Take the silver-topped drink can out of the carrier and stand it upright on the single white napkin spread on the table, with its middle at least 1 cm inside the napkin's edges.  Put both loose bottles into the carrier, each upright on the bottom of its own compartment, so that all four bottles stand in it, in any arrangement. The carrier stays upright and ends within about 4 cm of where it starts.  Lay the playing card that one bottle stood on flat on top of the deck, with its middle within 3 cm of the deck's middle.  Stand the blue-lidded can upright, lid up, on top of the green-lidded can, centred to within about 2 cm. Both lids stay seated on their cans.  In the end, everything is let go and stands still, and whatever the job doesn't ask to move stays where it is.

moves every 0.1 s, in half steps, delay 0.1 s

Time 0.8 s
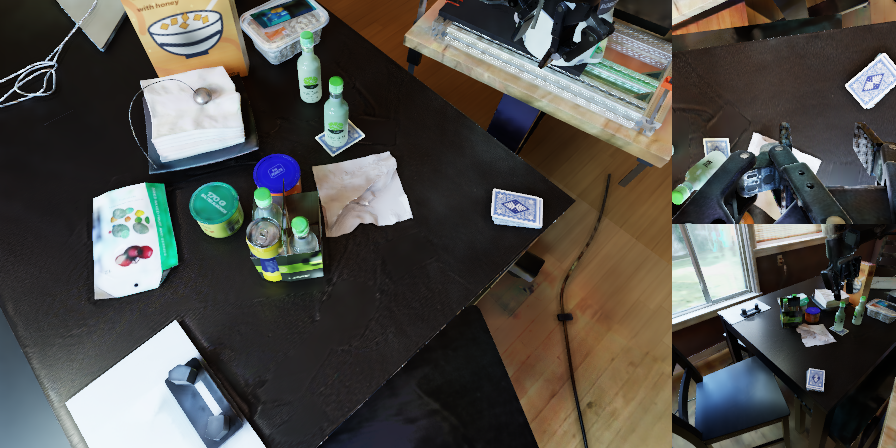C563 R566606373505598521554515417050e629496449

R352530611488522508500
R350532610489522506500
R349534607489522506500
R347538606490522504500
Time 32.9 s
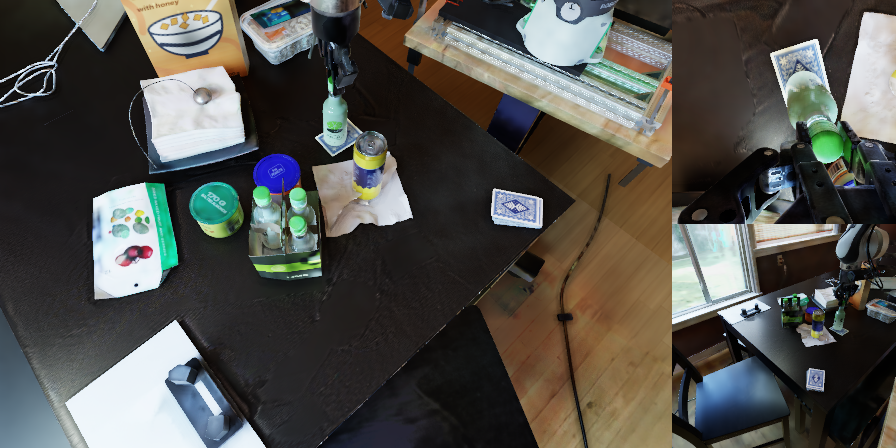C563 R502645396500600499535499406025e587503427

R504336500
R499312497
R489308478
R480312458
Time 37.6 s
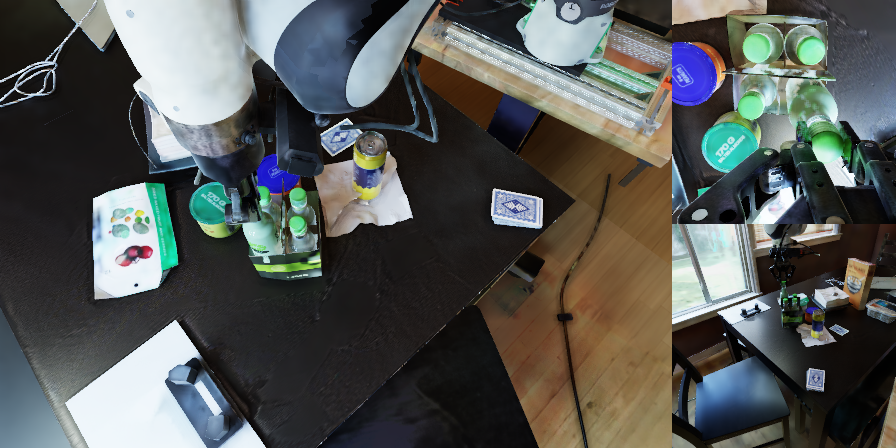C563 R474631322502600501509501400025e564538396

R501586503
R500562500
R500544500
R500530500
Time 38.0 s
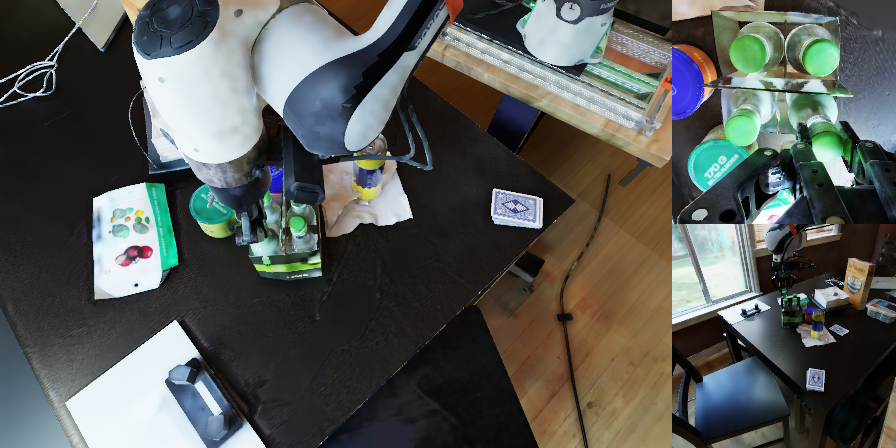C563 R474644322502600502509502400025e562542394

R500524500
R500516500
R500510500
R502506501
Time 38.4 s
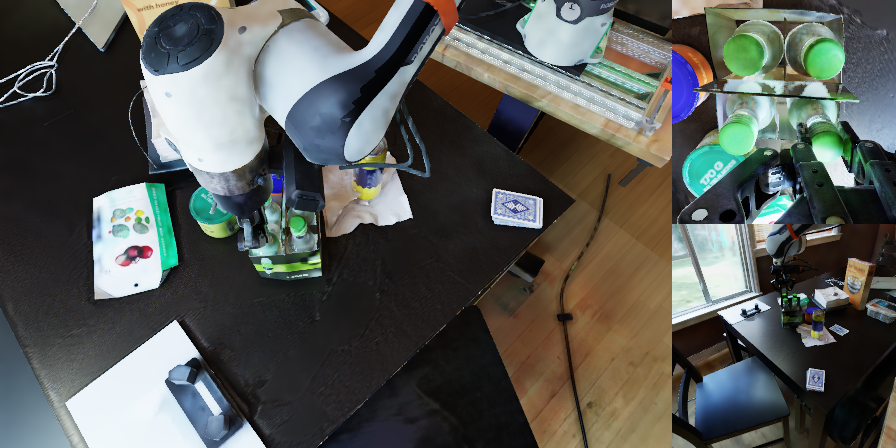C563 R474647322502600502509501400025e561544394

hold
hold
R502504501
R503502503
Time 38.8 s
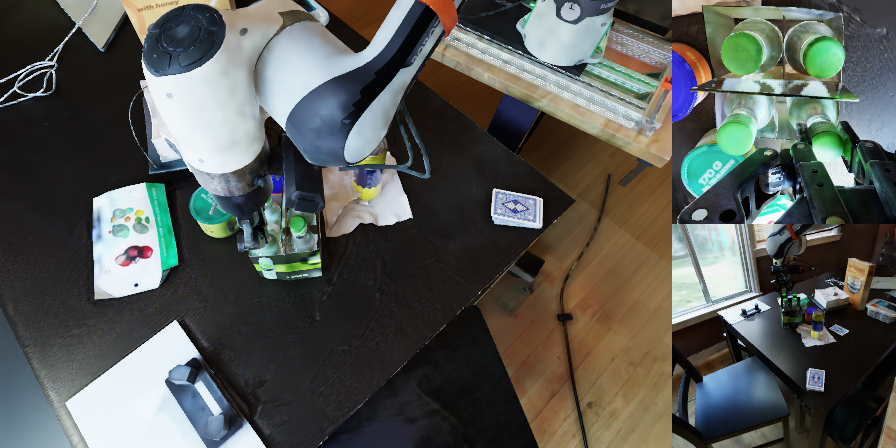C563 R473648322502600501509501400025e561544394

R505500504
R505498504
R505498504
R505498504
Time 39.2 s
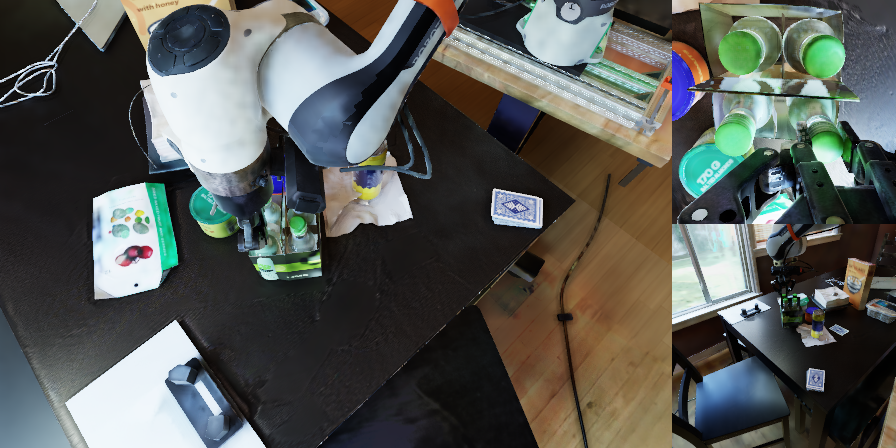C563 R473648322501600500509500400025e561543394

R505498504500500500520
R503498503500500500520
R503476503500500500520
R502456501500500500513
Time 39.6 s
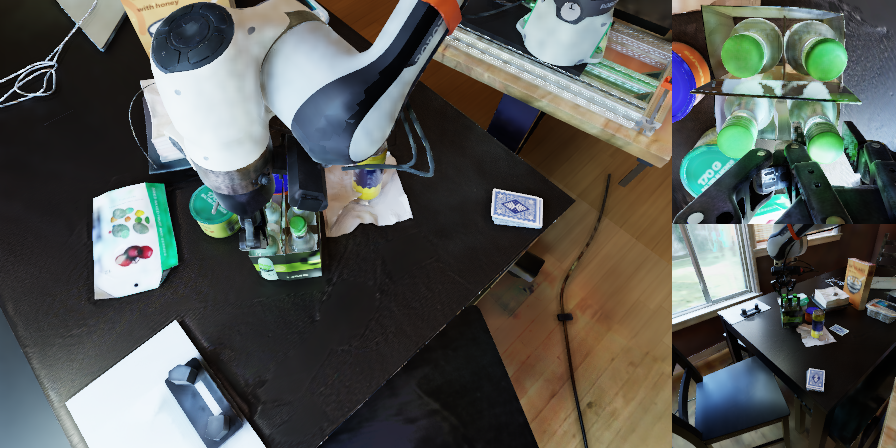C563 R474647322500600500509500400042e562541395

R504442521500492500540
R508436544501484498540
R517454587503464497540
R521472619503448497530
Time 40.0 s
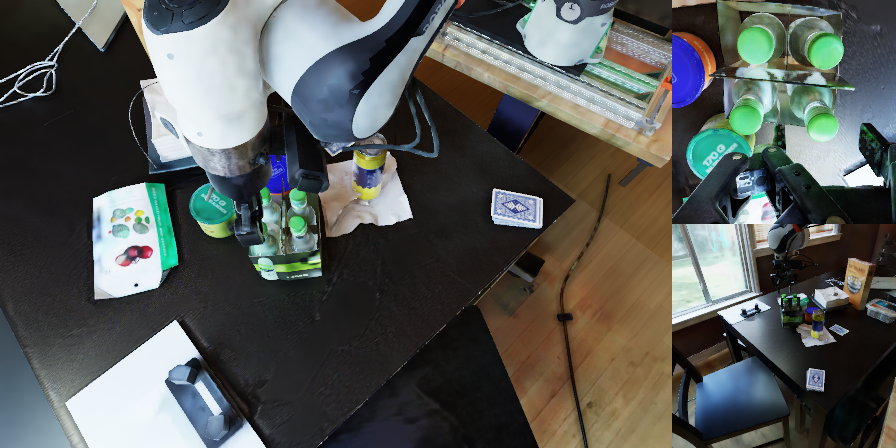C563 R473640324499600499514499401062e564537397

R527490642503436497521
R530498650501432496512
R533504643501428498500
R535506633501428498500
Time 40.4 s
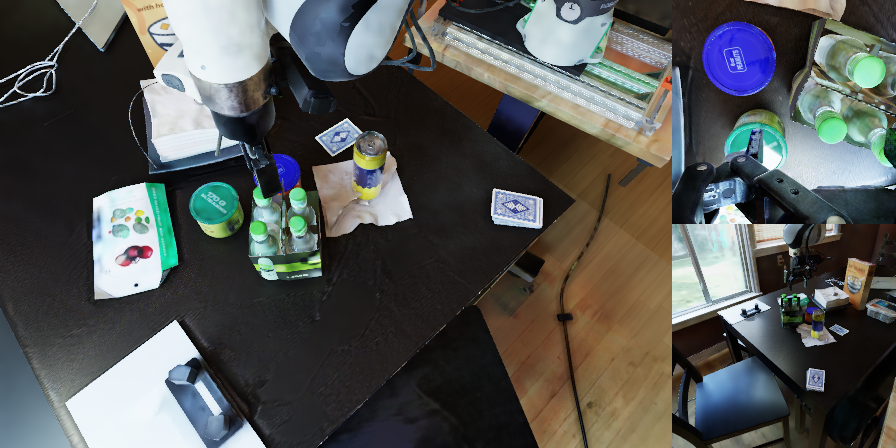C563 R474637344500600500544500410087e566526406

R532520614500430500500
R529532598500434500500
R522562578499456502500
R518588561497474501500
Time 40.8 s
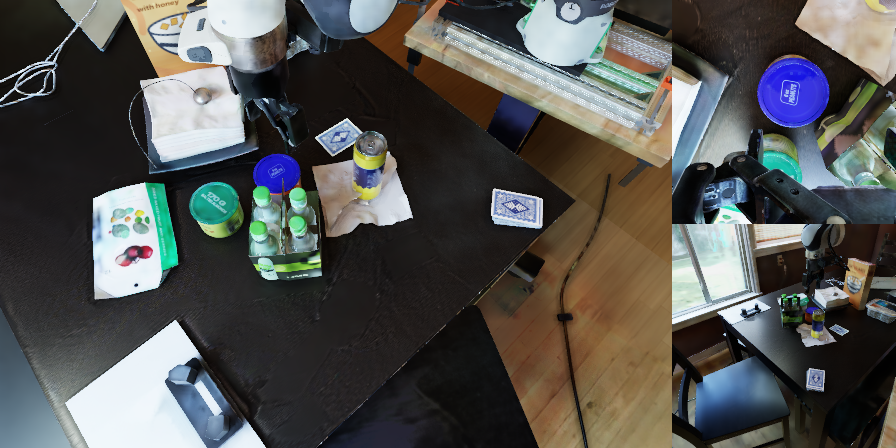C563 R478641363501600501571500430087e568519415

R510596534499488502500
R503596514500494500500
R494578498
R487564490
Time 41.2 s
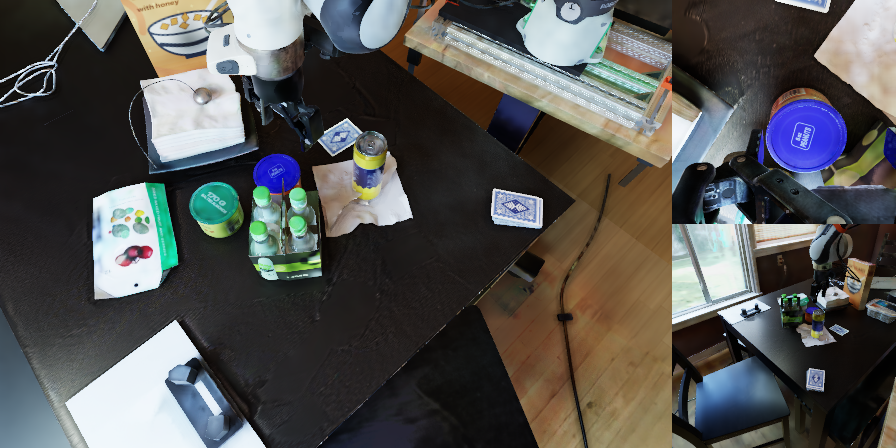C563 R481653371501600501576500435087e566520417

R483540489
R481524488
R479514487
R479510487
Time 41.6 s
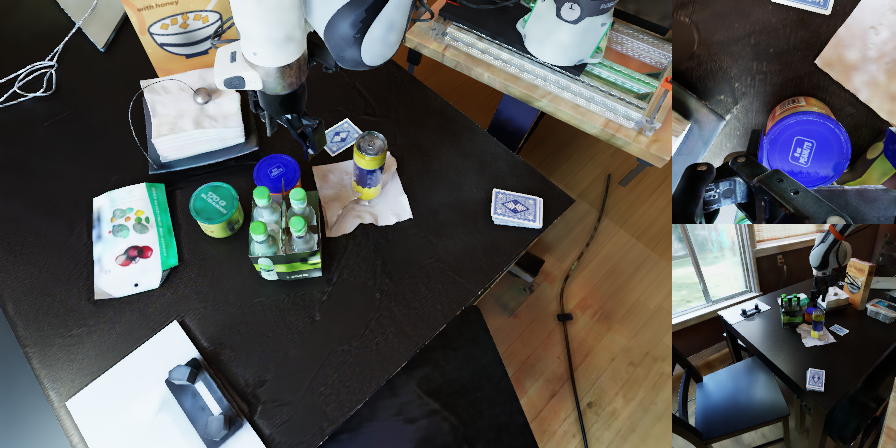C563 R482659371501600501577500436087e564522416

R479508487
R481510488
R484508491
R489508496
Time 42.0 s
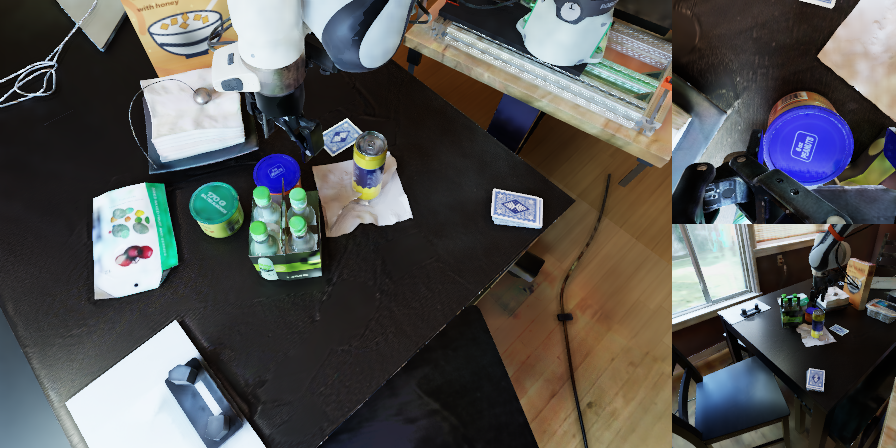C563 R481659370500600501577500436087e563523416

R494504498
hold
hold
R504496501
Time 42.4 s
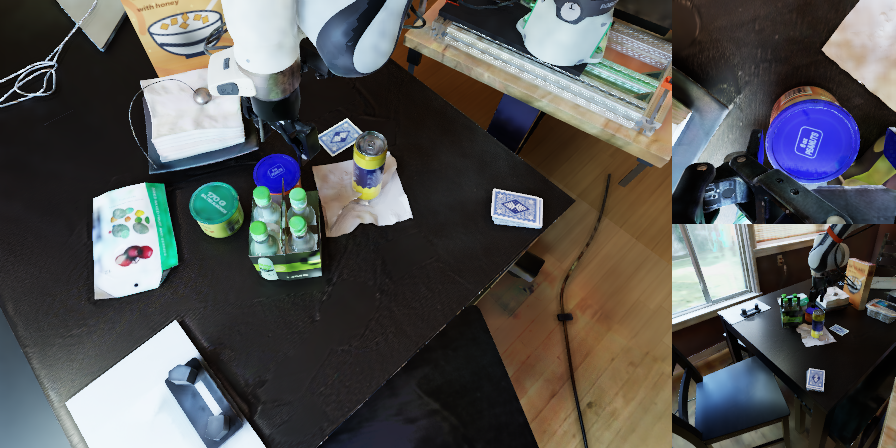C563 R479660369500600500577500436087e562525415

R504496501
R504496501
R504496501
R504496501
R504496501
R504496501
R503496503
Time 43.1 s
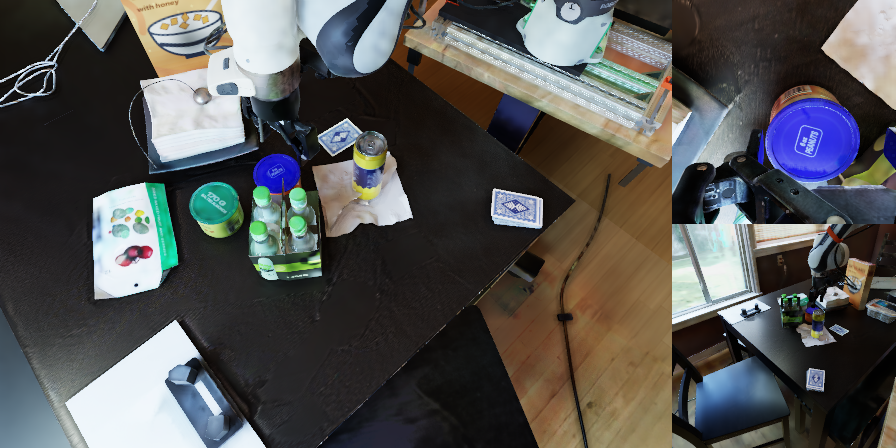C563 R479660369500600500577500436087e562525415

R503496503
R503496503
R502496501
R502498501
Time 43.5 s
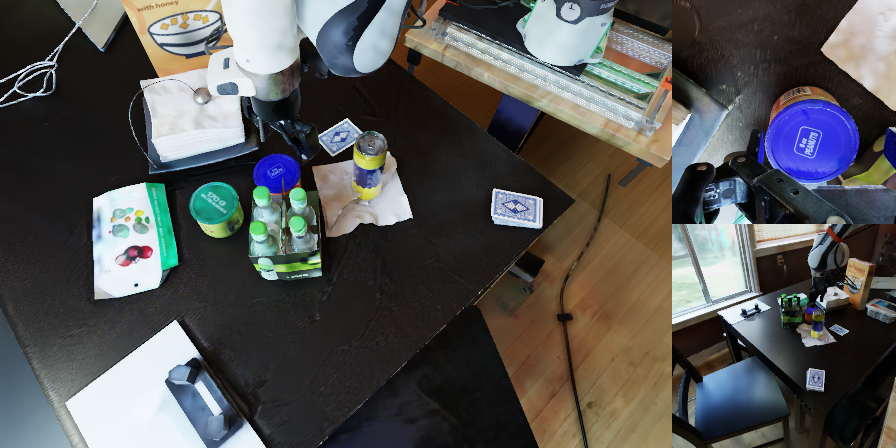C563 R479660369501600501577500436087e562525416

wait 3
R502524501
R501546503
R501572503
R497592501
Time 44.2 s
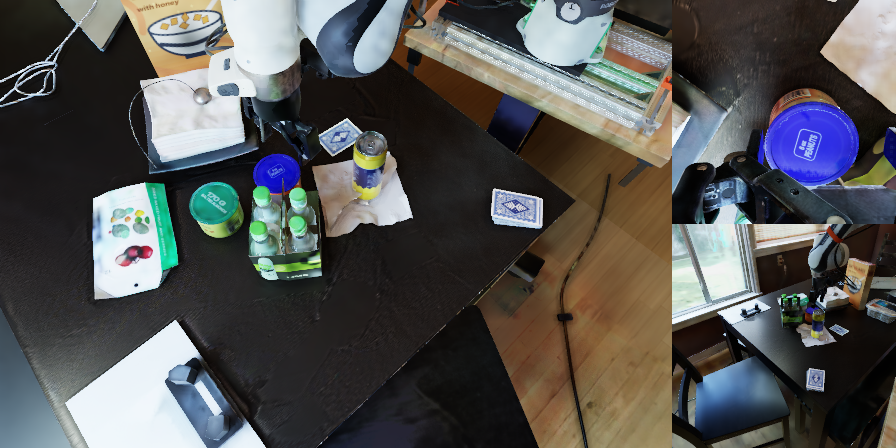C563 R480661369502600501577500436087e561525415

R490588498
R484578496
R479552494498500506500
R476532495498500506500
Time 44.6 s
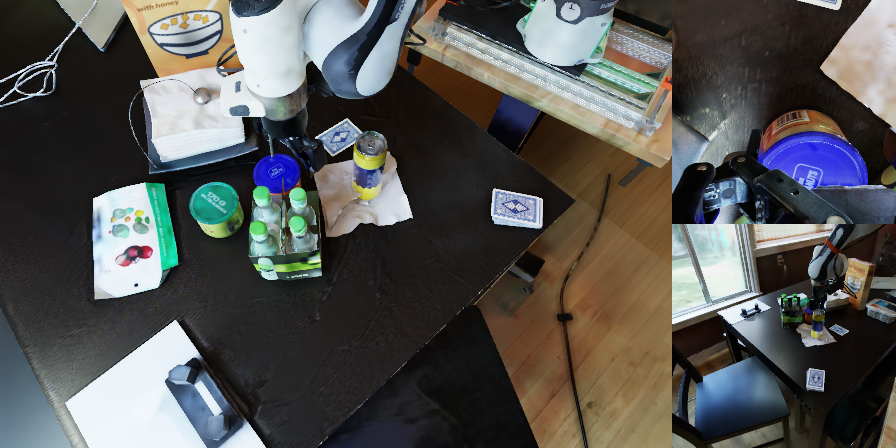C563 R482673370503600502577498436087e558530414

R476518495497500507500
R476512495497500507500
R480512496498500506500
R482514497
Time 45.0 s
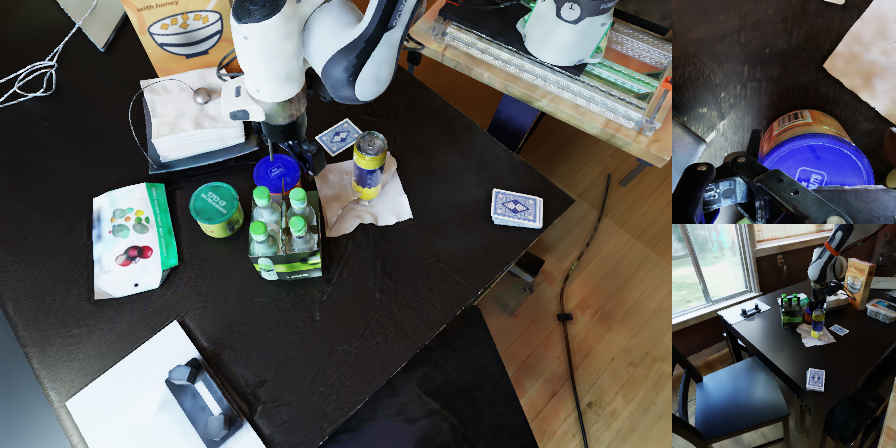C563 R481673370503600501577499436087e557531414

R484514498
R488512497
R494508498
R497502497
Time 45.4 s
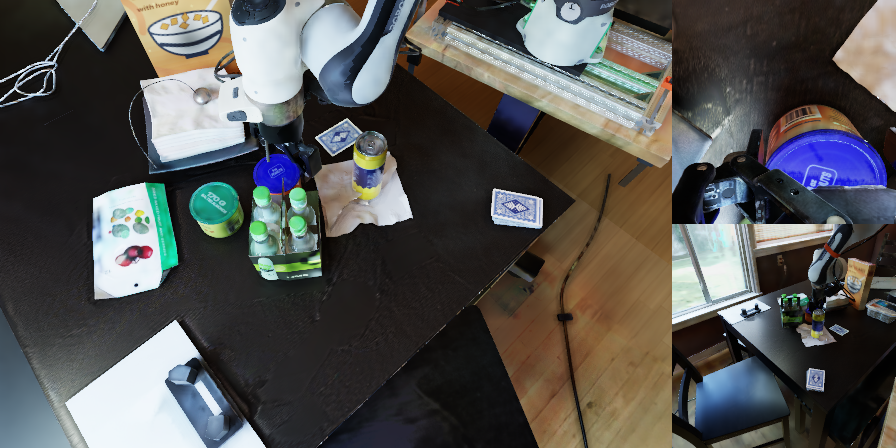C563 R479675369501600500577500436087e556533413

R501498498
hold
hold
hold
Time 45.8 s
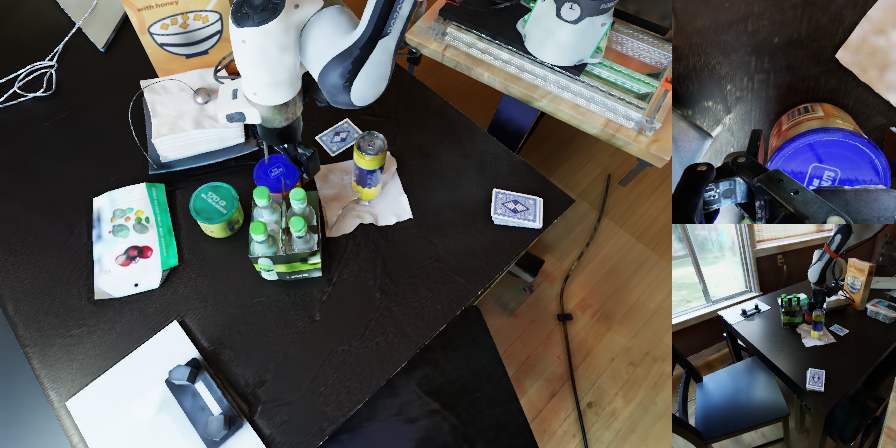C563 R479675369501600500577500436087e556533413

hold
hold
R501498503
R501498503
R501498503
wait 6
R502498501500500500460
R502498501500500500460
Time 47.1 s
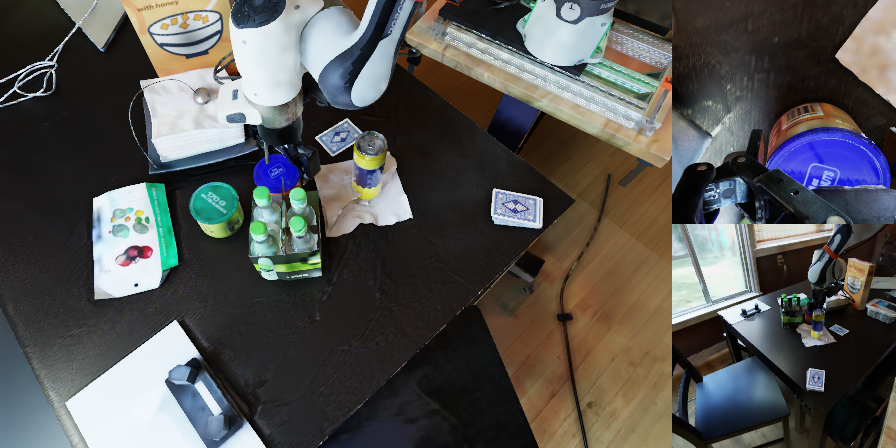C563 R479675369500600500577500436086e556533413

R502498501500500500460
R504500501500500500460
R504478501500500500460
R504456501500500500460
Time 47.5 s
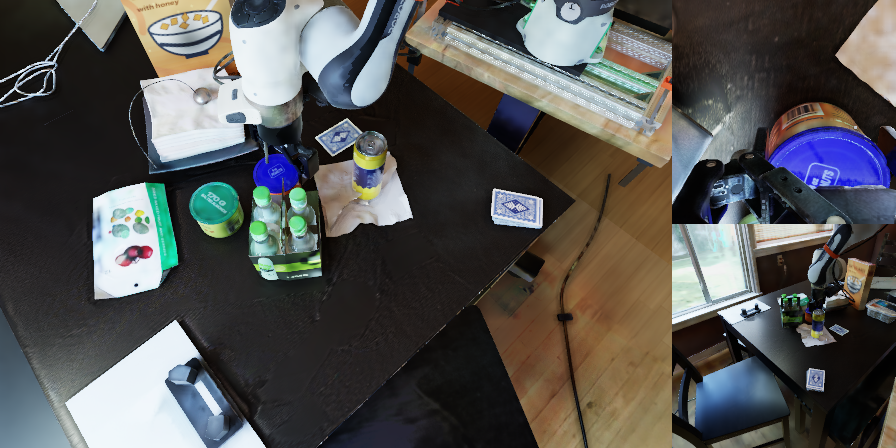C563 R479675369500600500577500436080e556533413

R504414501
R507376503
R506340500
R507318499
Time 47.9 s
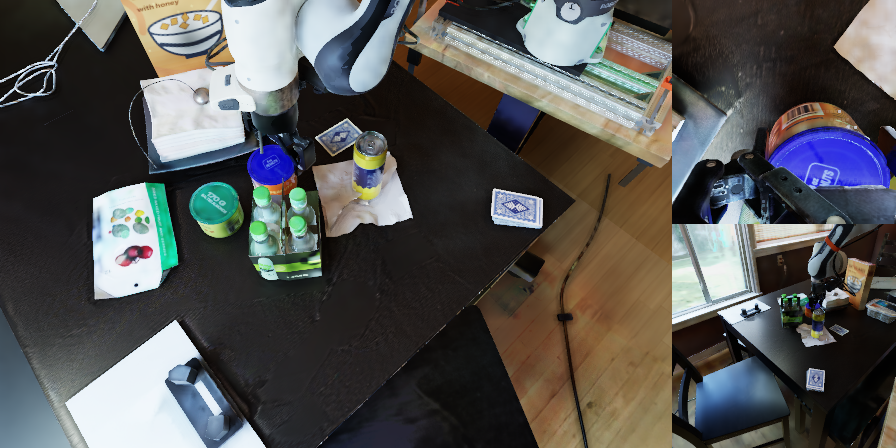C563 R477665369499600501577501436080e560528414

R497318490499498497490
R485326483497494497490
R466364473495474496490
R443400464496454494490
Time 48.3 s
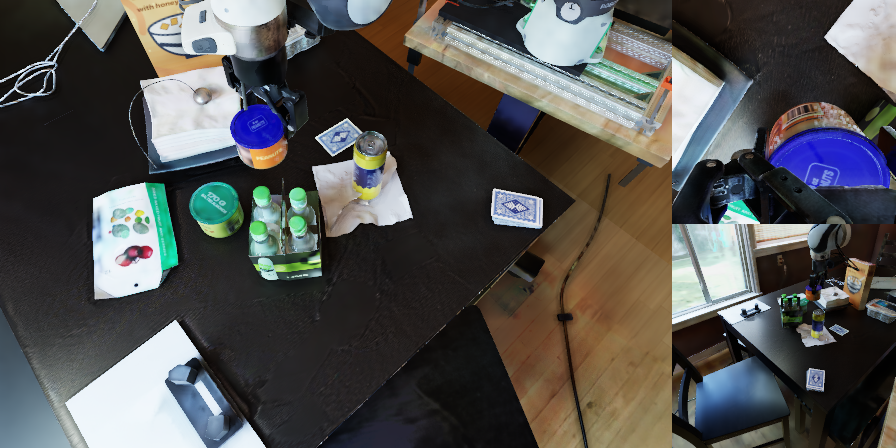C563 R475638368498600502579503439080e568518418

R419444454496440494490
R397476445496434494490
R383504442498432495490
R375520441497430497490
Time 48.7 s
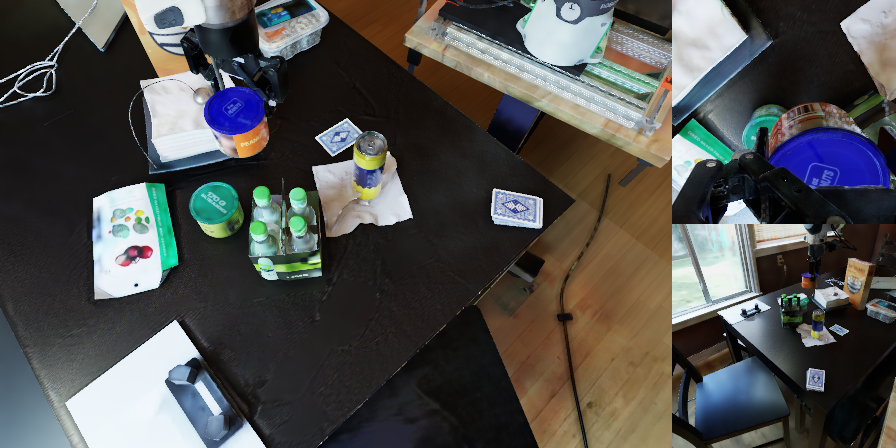C563 R467626363499600502593502464080e566520418

R383542448497442497490
R395556455497456497490
R418572467497474497490
R440582478496488499490
